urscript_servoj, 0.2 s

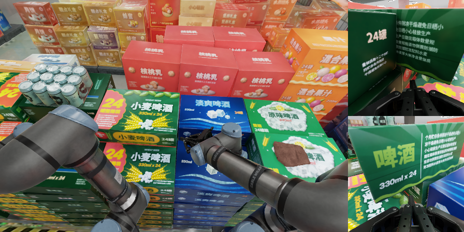R joints -60 -87 -128 -167 248 171, 441 -30 1098, 56 76 -34, 81 -59 0, 0. L joints -27 -110 -103 -114 39 -207, 475 437 1093, 45 -82 -34, -88 -48 0, 1. Camera -88 29 1857, 67 -1 -74, 1 -100 2
servoj([-1.0460, -1.5135, -2.2348, -2.9163, 4.3277, 2.9917]) # right
rq_move(255) # right
servoj([-0.4638, -1.9115, -1.8064, -1.9969, 0.6886, -3.6057]) # left
rq_move(253) # left

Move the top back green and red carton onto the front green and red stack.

servoj([-1.0490, -1.5264, -2.2339, -2.9043, 4.3195, 2.9879]) # right
servoj([-0.4653, -1.9134, -1.8100, -1.9906, 0.6869, -3.6069]) # left
rq_move(252) # left
